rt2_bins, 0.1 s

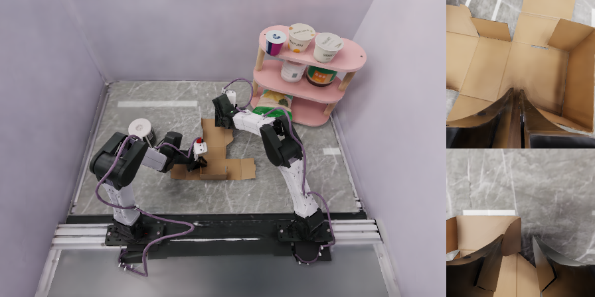R 506 -28 24, 70 3 -71, 2 -100 -3, 47. L 289 60 21, 17 -87 -46, -98 -19 -1, 12. Camera -187 17 949, 51 -3 -86, -2 -100 3

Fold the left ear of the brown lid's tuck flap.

0 128 128 128 128 128 128 119 128 128 128 128 128 128 217
